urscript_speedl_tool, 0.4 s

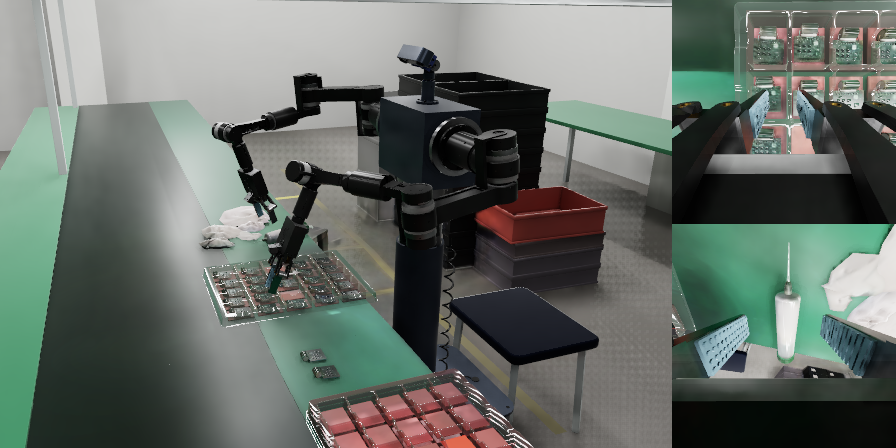R -249 754 2124, 26 94 22, -64 0 77, 78. L -190 792 1644, -38 91 -14, -34 0 94, 33. Camera 859, 0 34 94, 100 0 0

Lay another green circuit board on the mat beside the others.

speedl(in_tool([0.000, 0.000, 0.000, 0.00, 0.00, 0.00]), a=5) # right
rq_move(13) # right
speedl(in_tool([-0.079, 0.197, -0.045, -0.01, 0.02, 0.00]), a=5) # left
rq_move(155) # left
